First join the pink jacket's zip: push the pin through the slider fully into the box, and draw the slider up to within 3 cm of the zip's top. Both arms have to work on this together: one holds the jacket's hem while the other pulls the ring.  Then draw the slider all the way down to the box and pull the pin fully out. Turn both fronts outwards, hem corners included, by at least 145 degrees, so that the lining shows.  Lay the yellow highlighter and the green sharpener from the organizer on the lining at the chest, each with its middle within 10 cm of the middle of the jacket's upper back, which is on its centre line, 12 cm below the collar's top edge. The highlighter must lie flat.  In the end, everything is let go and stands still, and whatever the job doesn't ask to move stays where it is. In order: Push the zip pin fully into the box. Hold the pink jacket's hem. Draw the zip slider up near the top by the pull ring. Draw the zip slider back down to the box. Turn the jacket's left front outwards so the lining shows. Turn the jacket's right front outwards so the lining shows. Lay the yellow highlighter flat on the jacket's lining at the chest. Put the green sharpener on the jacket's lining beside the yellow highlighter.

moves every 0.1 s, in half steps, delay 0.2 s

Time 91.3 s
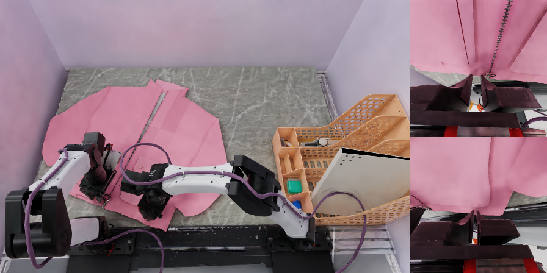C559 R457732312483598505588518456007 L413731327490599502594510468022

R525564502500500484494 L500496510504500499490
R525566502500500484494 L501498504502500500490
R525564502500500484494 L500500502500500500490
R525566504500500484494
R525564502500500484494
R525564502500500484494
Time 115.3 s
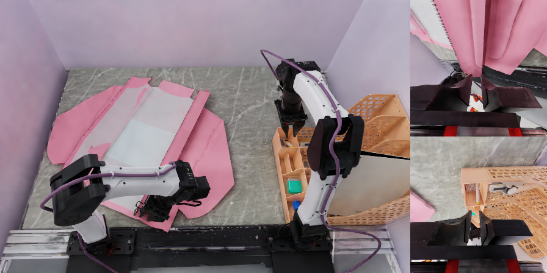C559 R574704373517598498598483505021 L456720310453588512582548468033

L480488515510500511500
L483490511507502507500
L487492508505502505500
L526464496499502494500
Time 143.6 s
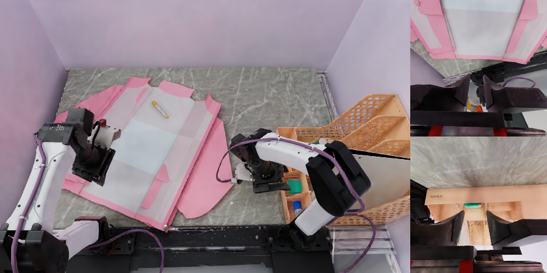C559 R569720338548588500503498600058 L422700330506599515594499467034

R509490491495500495500
R505496495
hold
hold
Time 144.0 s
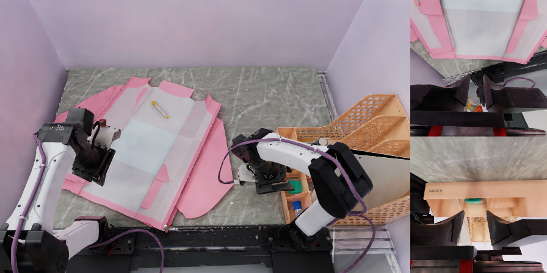C559 R571718336551586498503501600058 L422700330506599515594499467034

R496502503
R496502503
R496502503
R496502503
R496502503
R496502503
R496502503
R496502503
R496502503
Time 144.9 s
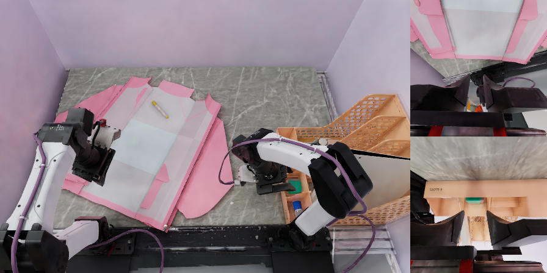C559 R571718336552586497503501600058 L422700330506599515594499467034

R496500503
hold
hold
hold
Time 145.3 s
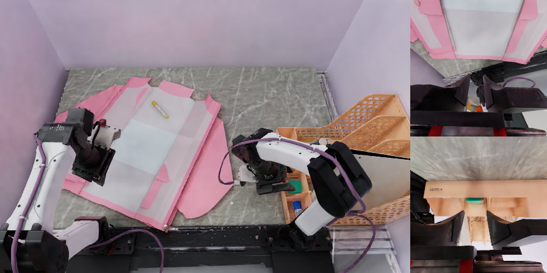C559 R571718336552586498503501600058 L422700330506599515594499467034

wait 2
R504516499
R510526499
R514534498
R517536495
R517532495
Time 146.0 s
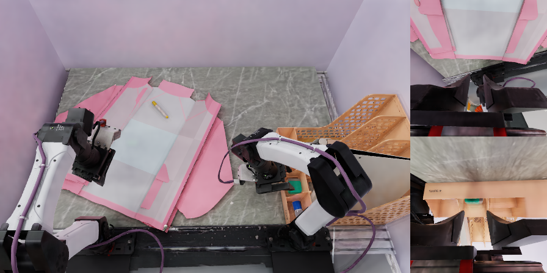C559 R571720337551586498504500600058 L422700330506599515594499467034

R514524496
R514522496
R514524498
R514522498
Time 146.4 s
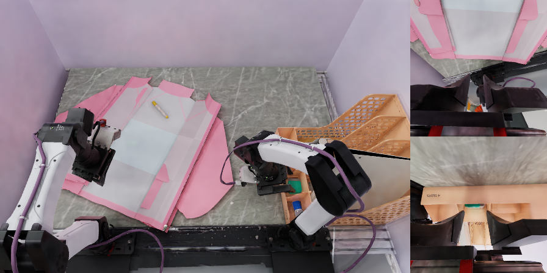C559 R572722336550586497504501600058 L422700330506599515594499467034

R514522500
R514522500
R512520500
R510516500
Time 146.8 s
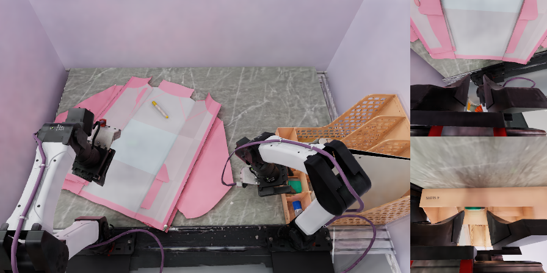C559 R573724336550586496505501600058 L422700330506599515594499467034

R509512503
R509510503
R509510503
R509510503
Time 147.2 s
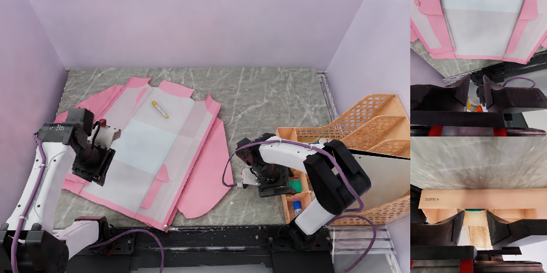C559 R574725336550586496505502600058 L422700330506599515594499467034

R507508503
R505504503
R503502504
R501500504
